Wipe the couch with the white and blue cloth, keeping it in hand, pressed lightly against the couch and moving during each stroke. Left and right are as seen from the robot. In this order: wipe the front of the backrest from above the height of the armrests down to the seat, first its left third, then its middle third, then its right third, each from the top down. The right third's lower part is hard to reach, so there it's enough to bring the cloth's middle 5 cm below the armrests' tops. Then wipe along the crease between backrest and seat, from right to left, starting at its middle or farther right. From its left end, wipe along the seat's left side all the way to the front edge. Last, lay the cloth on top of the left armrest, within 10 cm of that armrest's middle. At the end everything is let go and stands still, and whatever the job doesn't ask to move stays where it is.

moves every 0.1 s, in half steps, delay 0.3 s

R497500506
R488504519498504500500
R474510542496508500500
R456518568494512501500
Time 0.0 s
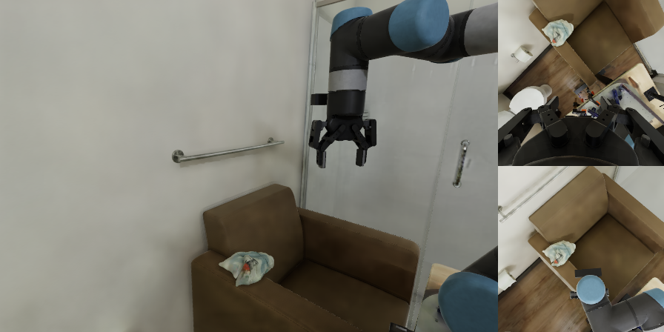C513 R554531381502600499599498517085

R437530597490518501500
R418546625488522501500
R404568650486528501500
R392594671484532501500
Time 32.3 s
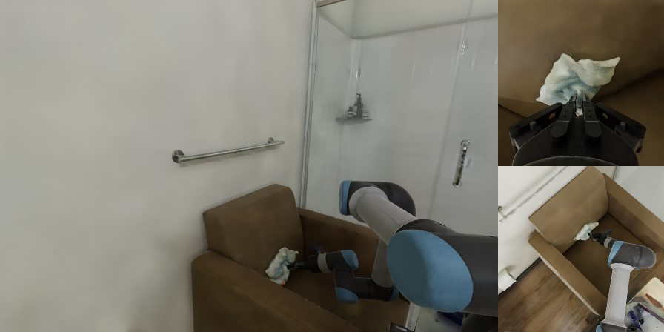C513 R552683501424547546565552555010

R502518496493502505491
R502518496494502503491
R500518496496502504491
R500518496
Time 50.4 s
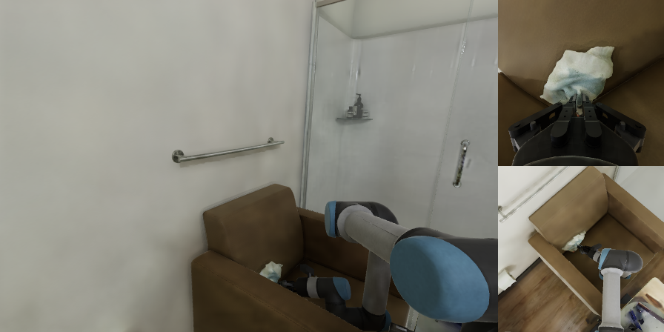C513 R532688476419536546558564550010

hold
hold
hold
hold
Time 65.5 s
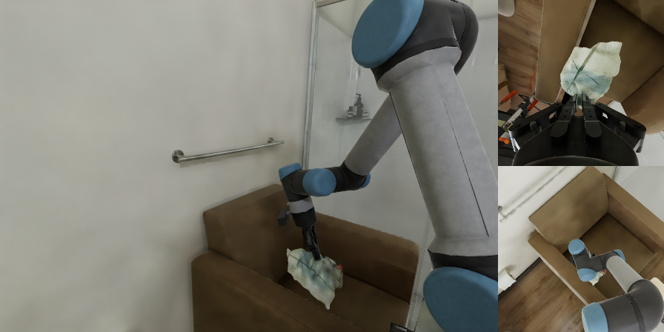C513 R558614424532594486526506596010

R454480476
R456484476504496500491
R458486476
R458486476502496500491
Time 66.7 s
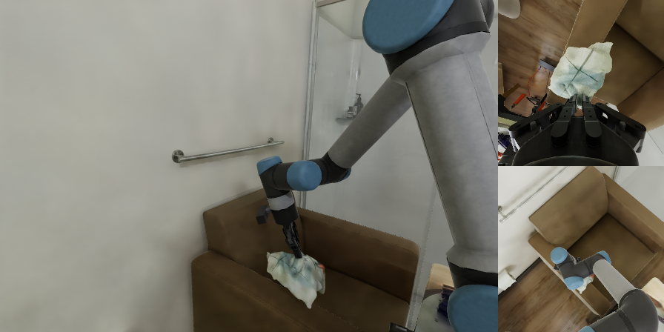C513 R541608415533594491519502598010

R455518490
R465514493
R468518497
R472524503
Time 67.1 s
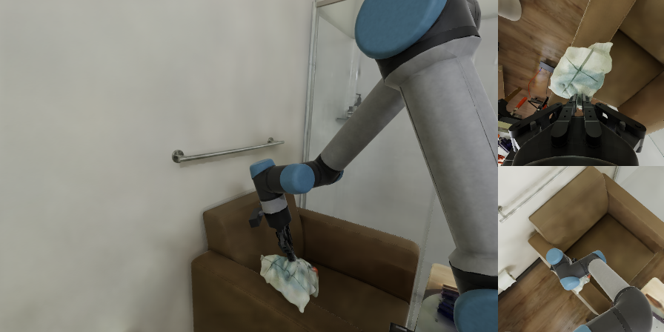C513 R535610414533594492519502598010

R473528510
R471532513
R470534515
R470536517
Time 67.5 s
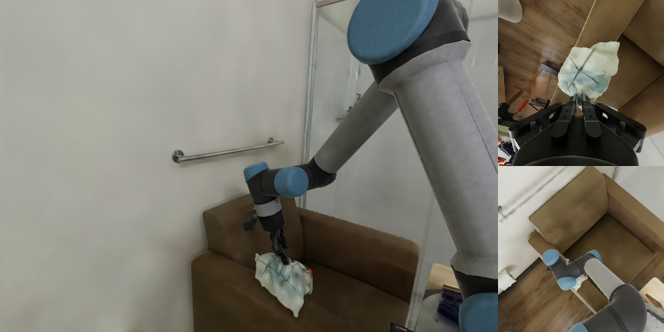C513 R531613413533594491519502598010

R470534517
R470534515
R475528514
R477526514
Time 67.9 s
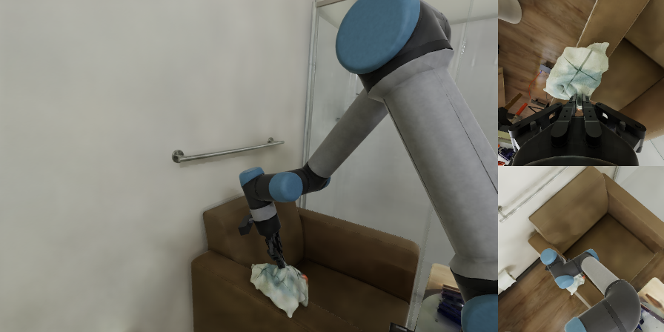C513 R528617415533594491519503598010

R481524514
R483522514
R483522514
R485520515
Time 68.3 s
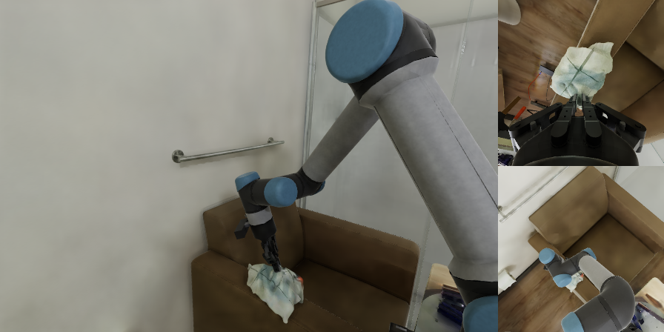C513 R525621416533594491519503598010

R485518513
R487516513
R487514511
R489512511
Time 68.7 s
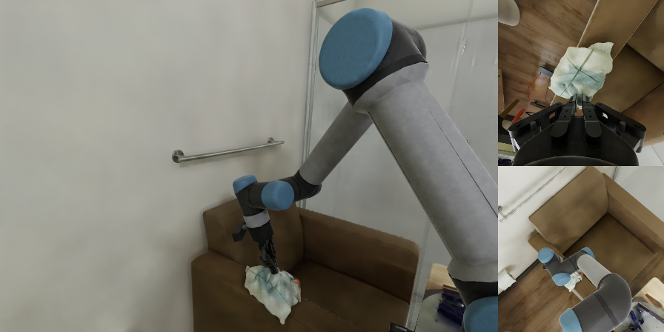C513 R524624417533594491519503598010

R489510509
R491510509
R491508509
R491508507
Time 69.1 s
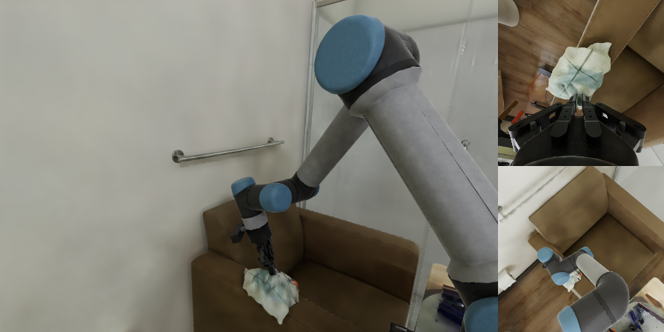C513 R522626418533594491519503598010

R493506507
R493506507
R493506507
R493506507
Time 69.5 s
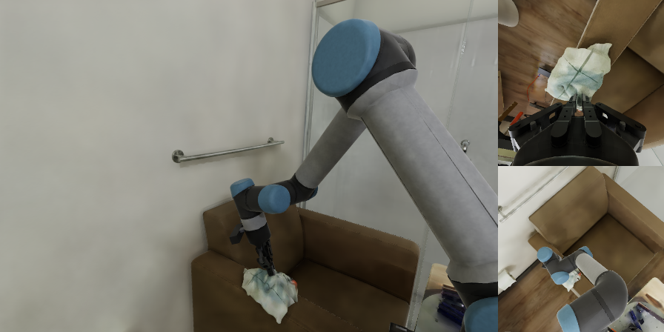C513 R522627419533594491519503598010

R493506507
R493506505
R493506505
R493506505
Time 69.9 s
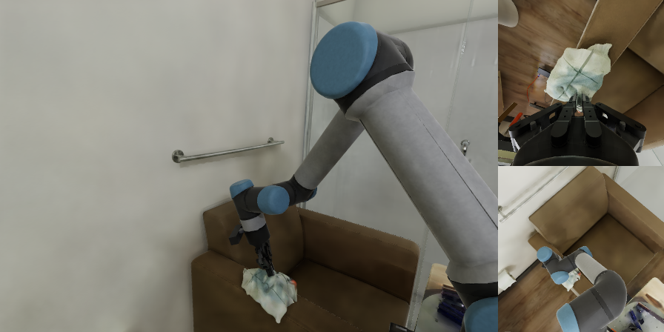C513 R521628420533594491519503598010

R493504507
R493504507
R493504507
R495502506
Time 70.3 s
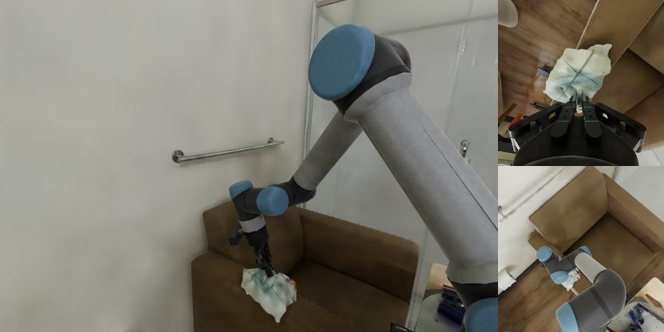C513 R521629420533594491519503598010

R496502504
R496500504
R496500504
R498500504
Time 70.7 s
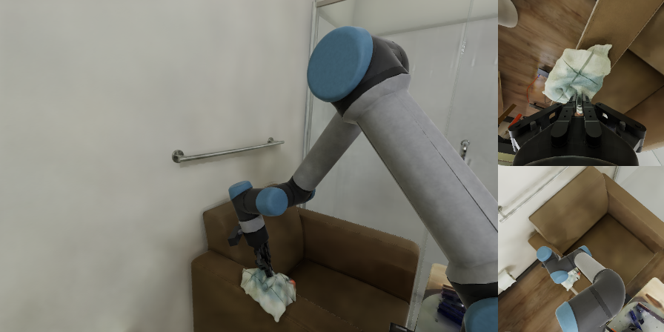C513 R520629420533594491519502598010

R498500502
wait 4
R502500500500500500533
R502500500500500500533
R502500500500500500533
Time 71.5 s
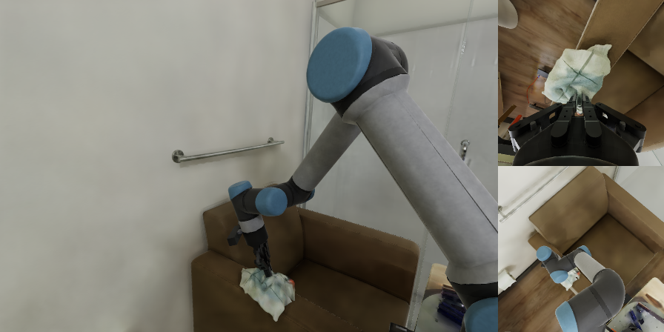C513 R520629421533594491520502598010

R502500500500500500533
R502500500500500500525
R502500498500500500511
hold
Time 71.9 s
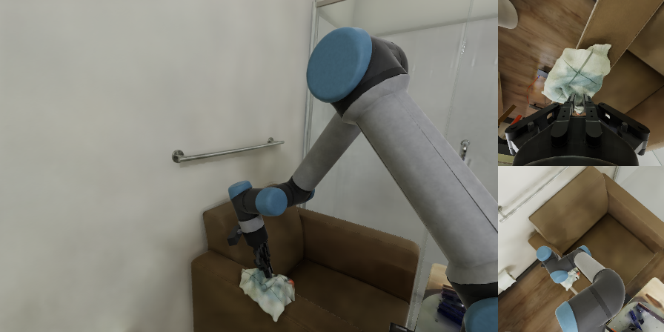C513 R520629421533594491520502598025

hold
hold
hold
hold
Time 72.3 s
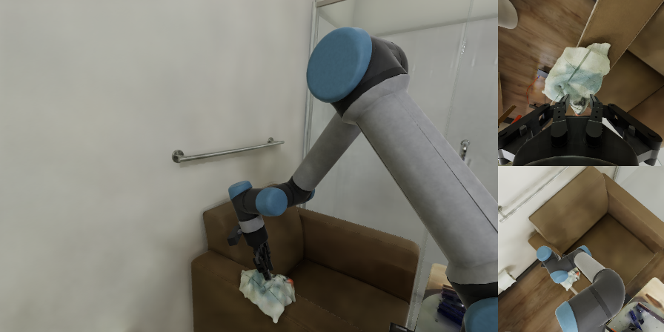C513 R520629421533594491520502598042

hold
hold
R484454505500500500517
R469412509500500500517
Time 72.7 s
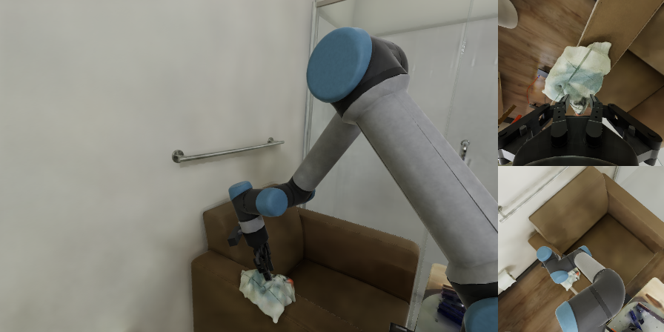C513 R520630420533594491520502598042

R455374512500500500534
R444348515500500500534
R438332514500500500532
R451368510500500500526
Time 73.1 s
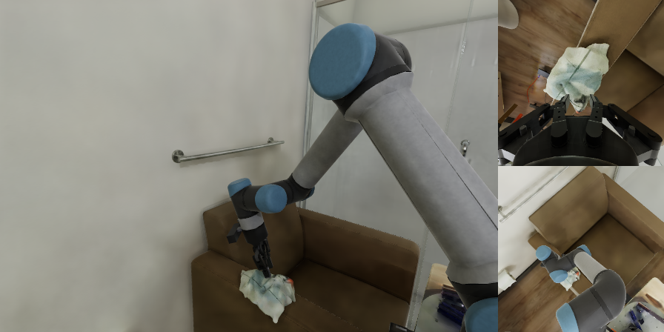C513 R519625421533594491520502598048

R451364510500500500515
R465402505500500500509
R474432504
R484458501
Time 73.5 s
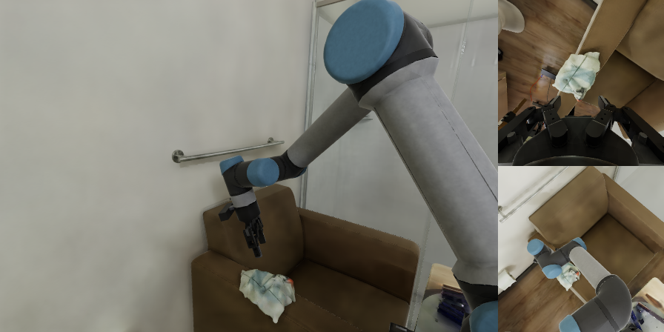C513 R513608423533594491520502598079

R490478501
R494488499
R494492499
R496496500
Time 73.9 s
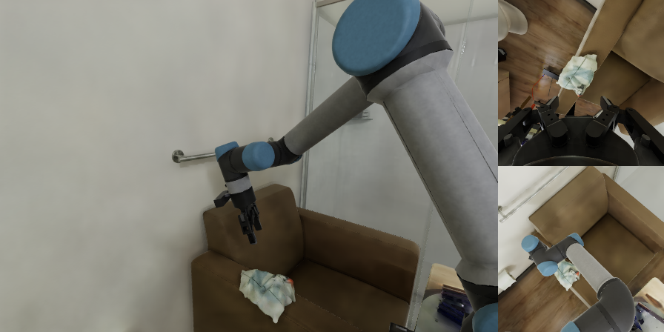C513 R509599424533594491520502598085

R496498500
hold
hold
hold
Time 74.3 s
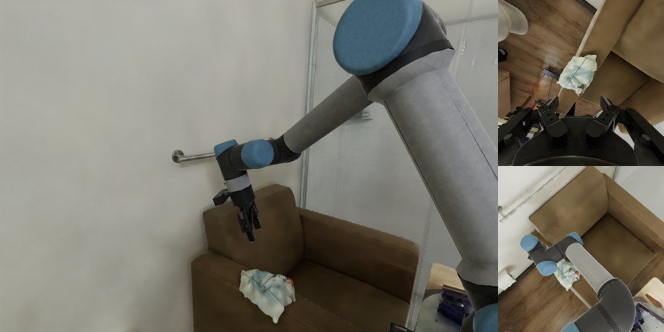C513 R509598424533594491520502598085

hold
hold
hold
hold
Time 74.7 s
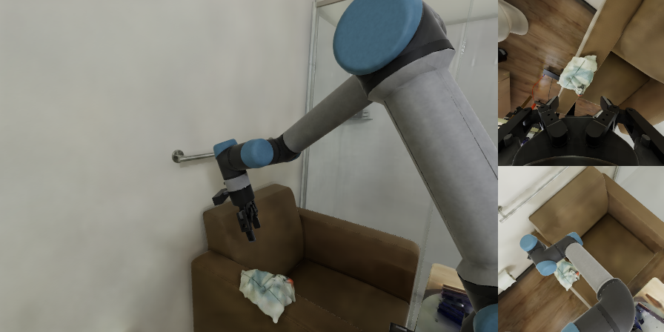C513 R508597424533594491520502598085

hold
hold
hold
hold
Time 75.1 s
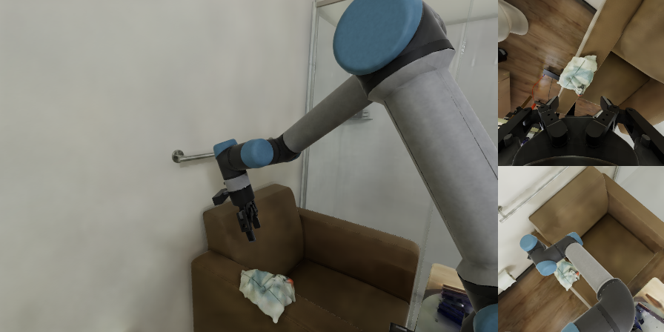C513 R508597424533594491520502598085

hold
hold
hold
hold
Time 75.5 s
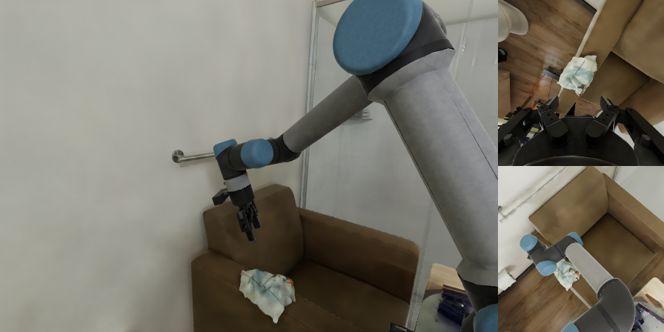C513 R508597424533594491520502598085

done
